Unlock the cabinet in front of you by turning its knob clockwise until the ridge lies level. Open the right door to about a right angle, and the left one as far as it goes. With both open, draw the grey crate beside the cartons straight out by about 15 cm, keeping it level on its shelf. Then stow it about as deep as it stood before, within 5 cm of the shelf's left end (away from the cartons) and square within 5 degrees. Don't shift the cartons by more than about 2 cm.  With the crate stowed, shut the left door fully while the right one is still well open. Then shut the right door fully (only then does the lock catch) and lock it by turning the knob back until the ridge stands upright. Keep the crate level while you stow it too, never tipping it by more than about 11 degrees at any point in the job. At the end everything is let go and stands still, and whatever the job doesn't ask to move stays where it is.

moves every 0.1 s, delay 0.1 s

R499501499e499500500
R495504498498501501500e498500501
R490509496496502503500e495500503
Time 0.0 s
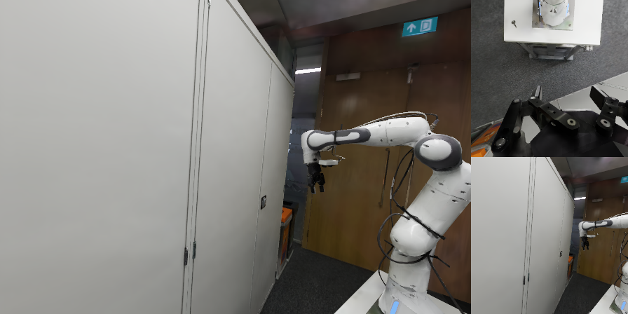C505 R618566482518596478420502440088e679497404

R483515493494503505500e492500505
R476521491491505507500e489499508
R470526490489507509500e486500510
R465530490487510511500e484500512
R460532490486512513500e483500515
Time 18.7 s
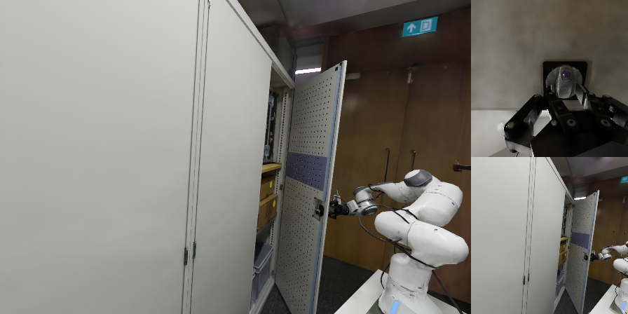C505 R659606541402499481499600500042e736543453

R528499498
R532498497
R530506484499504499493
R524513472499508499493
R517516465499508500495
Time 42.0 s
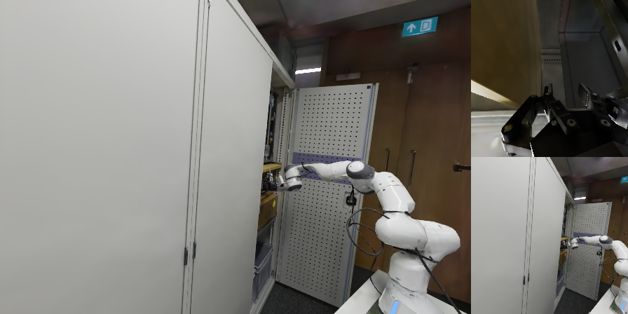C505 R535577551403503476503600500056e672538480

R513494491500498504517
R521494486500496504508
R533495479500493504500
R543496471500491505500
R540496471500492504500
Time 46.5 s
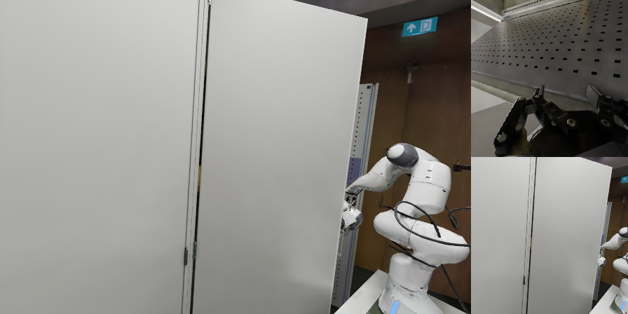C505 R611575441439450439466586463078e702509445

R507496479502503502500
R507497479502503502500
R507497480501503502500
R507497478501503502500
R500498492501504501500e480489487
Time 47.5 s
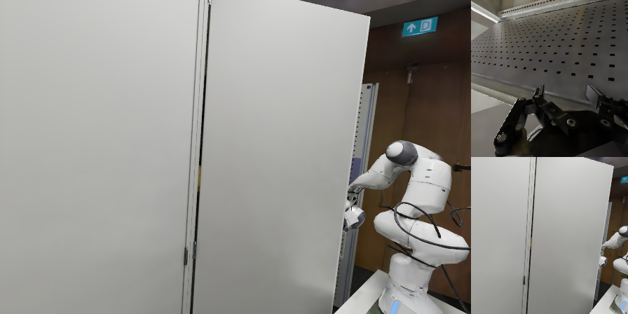C505 R610576443434454440467589469078e697506441

R477501549502510498500
R477500550501510498500
R477500549501510499500
R475501548501512499500
R473502547501513498500
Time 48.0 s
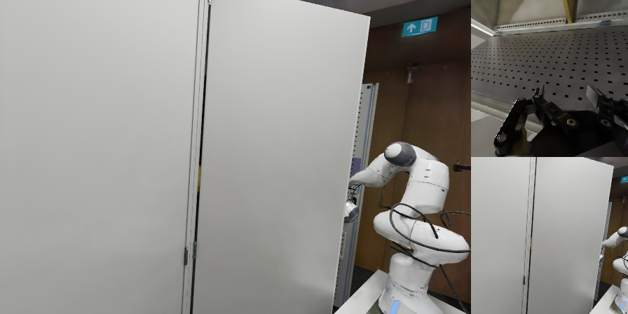C505 R603579460426463445471593477078e698508445

R472503544500513498500
R470505542500514497500
R467506540501515496500
R466507538501516496500
R465508537501517495500
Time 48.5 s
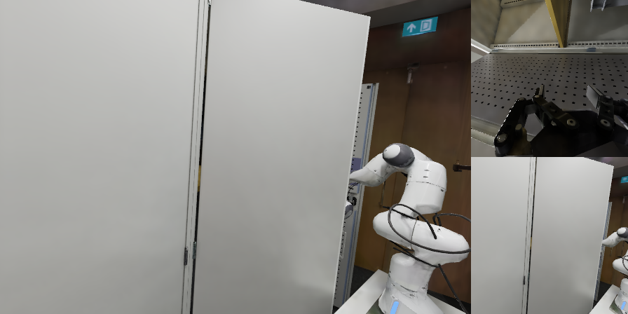C505 R593582476416469456474595484078e698510448

R463510535501517495500
R463510534502518495500
R462511532503518494500
R462511532503518494500
R463512532504518494500
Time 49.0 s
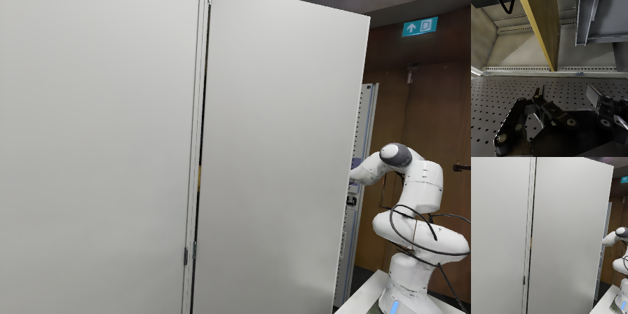C505 R581587489406478473480597488078e694510450

R463512532504518494500
R464512532504518493500
R464512532504518493500
R464513532504518493500
R466512531504517494500
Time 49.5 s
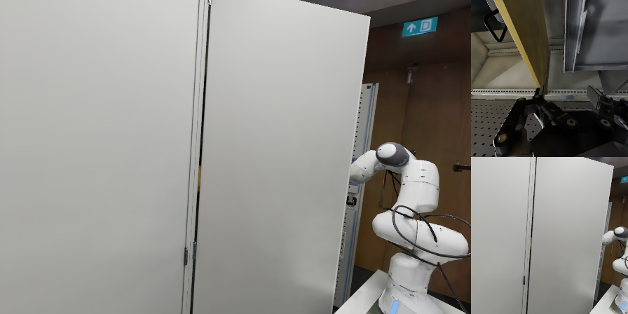C505 R567592502401488492489599493078e689510452

R469511528504516495500
R475509524504513496500
R481509522503512497500
R485508520502510497500
R488508518502510498500
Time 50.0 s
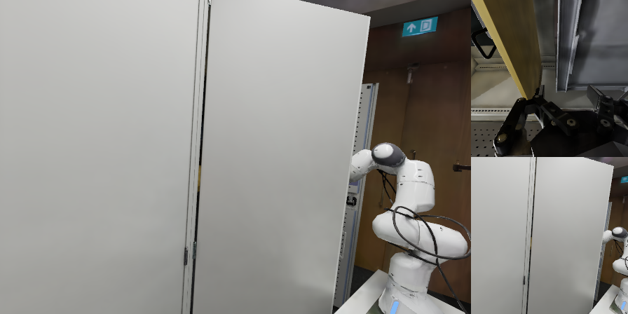C505 R557596511400496507496600497078e684511454

R490507515502508498500
R491506512502507499500
R493506511502507499500
R493506510502507499500
R493506510502507498500
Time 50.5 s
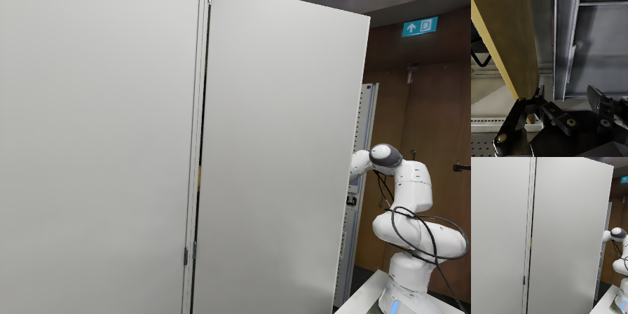C505 R553597515401499513498600498078e682512457

R494505508502506498500
R496504506502505499500
R498503505502504499500
R500503504502503500500
R501503504501503500500
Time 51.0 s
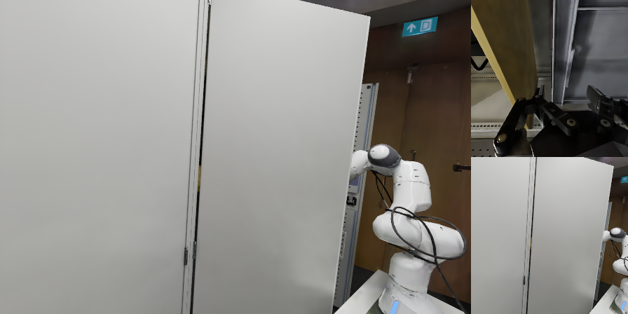C505 R551598517401500516500600499078e681513458

R501503503501503500500
R500503502501503500500
R500503501
R500502500
hold
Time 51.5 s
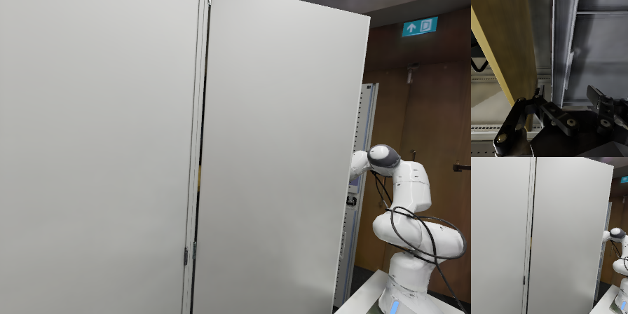C505 R551599518402500519499600499078e681513458

hold
hold
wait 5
R486500500
R471499502
R463499504
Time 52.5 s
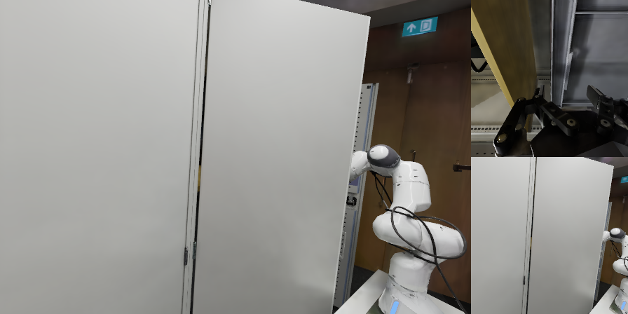C505 R550599517402500519500600499078e680514459

R454499507501499500495
R453500511500499501495
R455501513
R468502513
R473503514
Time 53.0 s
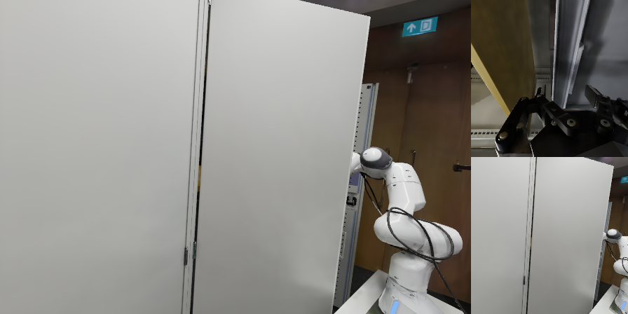C505 R535598517401500517500600500073e674518464

R477504514
R480503514
R480502512
R482502512
R484502511
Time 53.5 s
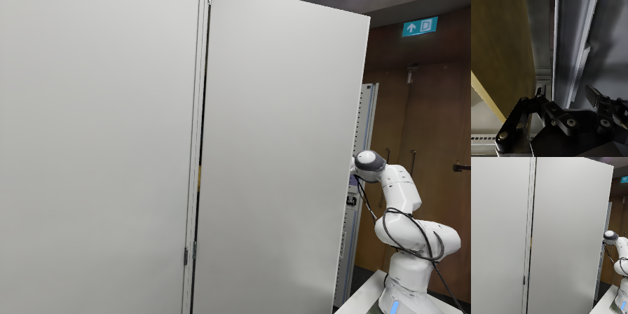C505 R528599519402500517500600499073e670522468

R488502510
R489502510
R490502510
R489502510
R489502510
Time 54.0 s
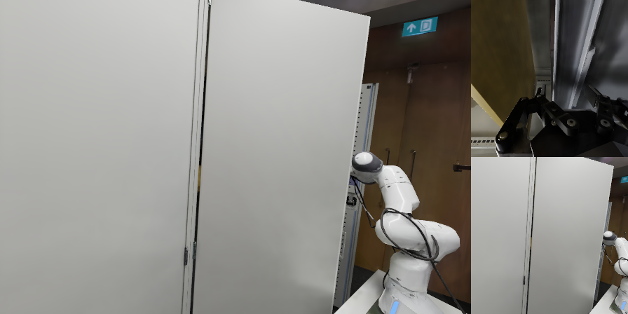C505 R524599520402500517499600499073e668525470

R491502509
R493502508
R496502508
R497502508
R498502507
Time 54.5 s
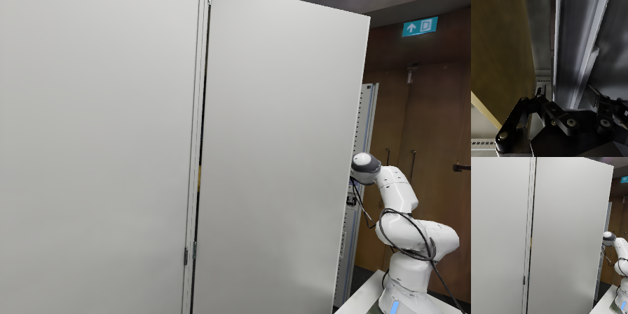C505 R522599521402499517499600499073e667526471

R498502507
R498501506
R498501504
R499500502
hold
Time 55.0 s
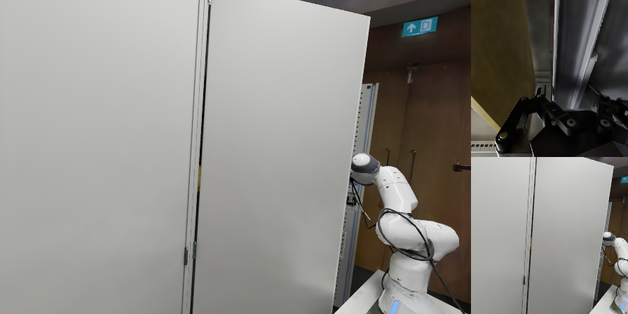C505 R522599522402500518499600499073e666527472

hold
hold
hold
R501500499501500499460
R501500499501500499460
R500500499500500500460
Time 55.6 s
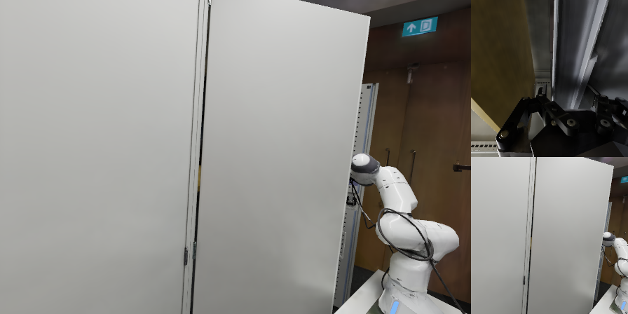C505 R522600523402500518500600499065e666527472

R499495499500500501460
R500499499500500500460
R500500498500500500460
R500500498500500500460
R500500498500500500460
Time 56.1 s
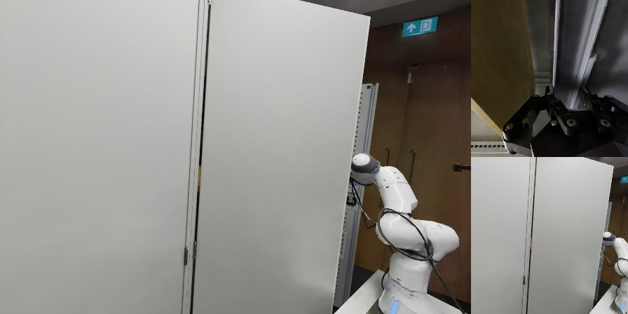C505 R522599523402500518500600500047e667527472

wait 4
R500495498
R500490498
R503491497
R505491496
R511491492
R516491489
R524491485
R531491481
R538491477
R542490474
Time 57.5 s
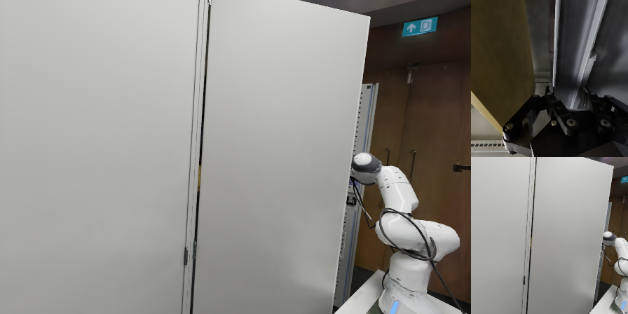C505 R524599521402500519500600500047e668525470

R545490473
R545490472
R545490472
R544490472
R544490472
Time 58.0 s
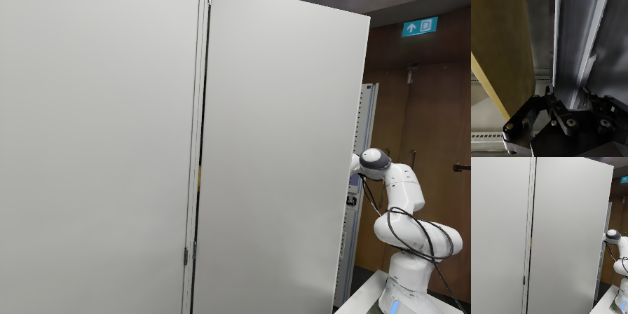C505 R536599515402501519501600499047e675519465

R541490473
R533490477
R529490479
R525489481
R523489482
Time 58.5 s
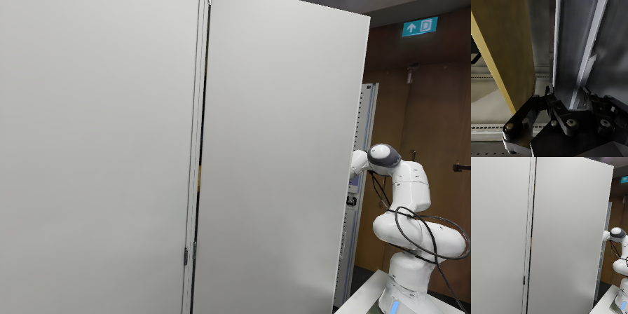C505 R546599509402501520501600500047e679512457

R521489484
R518489485
R516489486
R515489487
R514489487
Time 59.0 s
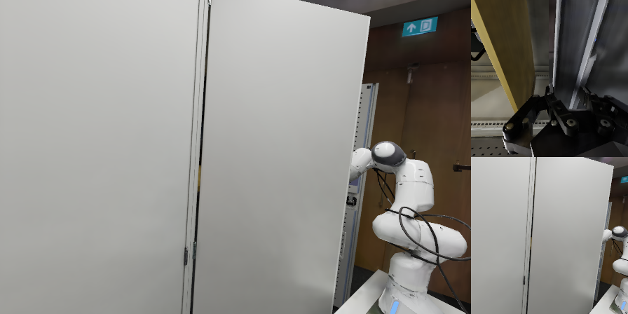C505 R551599506402502520502600500047e680509452

R513489488500498502490
R510489490500498503490
R508489492500498503490
R506489493500498503490
R505489493500498503490
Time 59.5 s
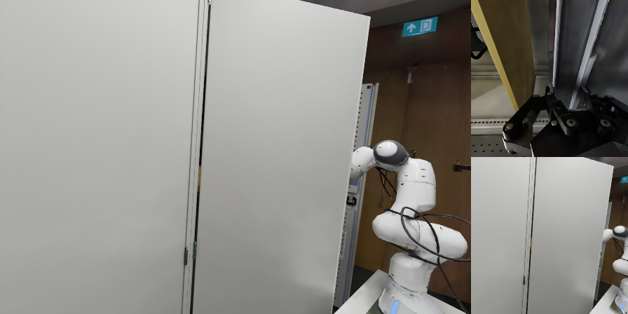C505 R553599505402502520502600500047e679507449

R505489493500498503490
R505489493500498503490
R505489493500498503490
R505489493500498503490
R502494497500498503490
R500500500500498503490
R500500500500498503522
R500500500500498503522
R500500500500498502522
R500499499500498502514
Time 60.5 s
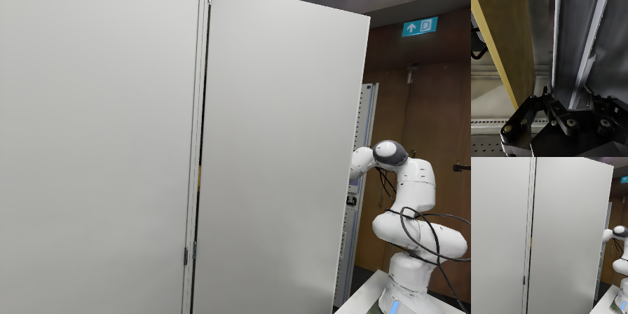C505 R553599505402502520502600500059e679507449

R499498497500498502505
R499498496
R499498496
R499498498
R500499499
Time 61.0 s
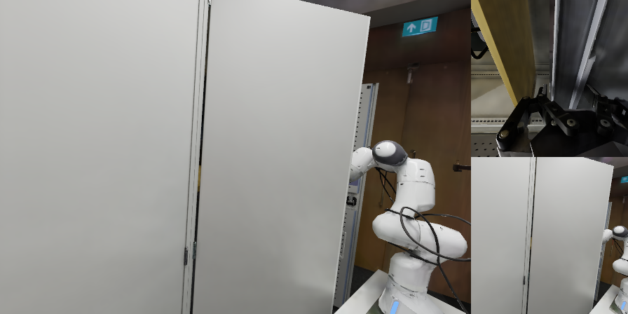C505 R553599505402501519501600500069e679508450

hold
hold
hold
R515500504500498500500
R529500508500495500500
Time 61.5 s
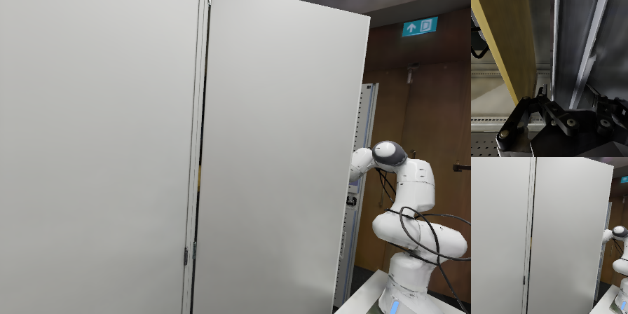C505 R553599504402500518500600500069e680508451

R542500513499493500500
R546508520498495499491
R544516522498496498491
R535519519497497497493
R526522521497497498487
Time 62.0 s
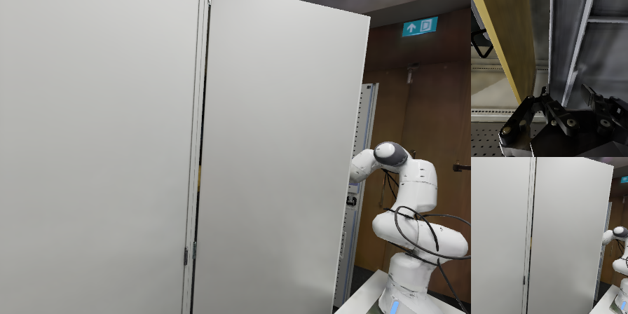C505 R567602511401501511501600502059e685509452

R521524526497498498487
R519527530497499498487
R517531533497499497482
R516534534497499496487
R515535535497499496490
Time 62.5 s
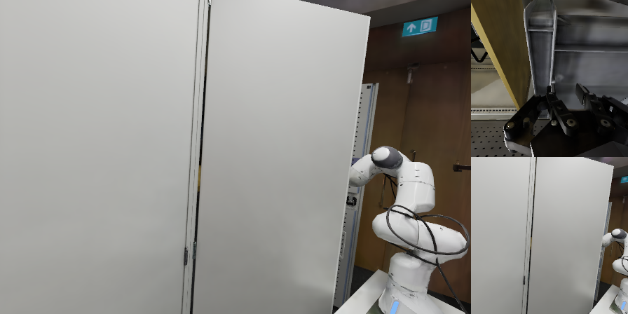C505 R577611519400503508504600502038e691515459

R515535536497500496486
R515535536497500495487
R515535536497500495487
R514535536497500495481
R514534537498500495487
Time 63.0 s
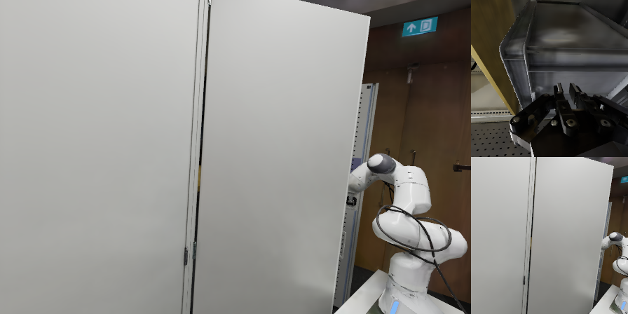C505 R585624530400508506508600501018e696525468

R514534537498500495490
R507534539498500496493
R500534542497500496493
R494530539497500497493
R484528539498501497500
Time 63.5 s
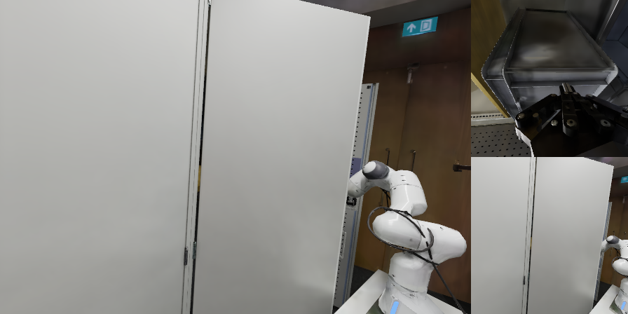C505 R591636542401511505511599501000e697535476

R476526539498501498500
R472525539
R465522538
R461519537
R460516535498502498500
